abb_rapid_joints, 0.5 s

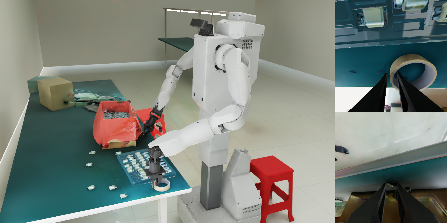R joints -14 -61 63 107 81 3 54, 416 -310 11, 43 -14 -89, 33 94 1, 24. L joints 41 53 -71 -76 -13 22 61, 553 370 18, 0 0 -100, -100 -1 0, 23. Camera 962 1702 951, -32 -88 -34, -94 34 0
T_ROB_R: MoveAbsJ [-14.2,-61.1,62.6,106.6,80.6,3.4,54.3], vmax, fine, tool0;
T_ROB_R: g_MoveTo 23.8;
T_ROB_L: MoveAbsJ [41.1,52.6,-70.7,-76.4,-13.0,22.3,60.9], vmax, fine, tool0;
T_ROB_L: g_MoveTo 23.4;

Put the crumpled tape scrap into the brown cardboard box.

T_ROB_R: MoveAbsJ [-13.7,-64.4,62.2,113.6,79.2,2.2,58.1], vmax, fine, tool0;
T_ROB_R: g_MoveTo 13.6;
T_ROB_L: MoveAbsJ [42.5,57.8,-69.5,-86.2,-12.6,26.8,65.3], vmax, fine, tool0;
T_ROB_L: g_MoveTo 24.3;
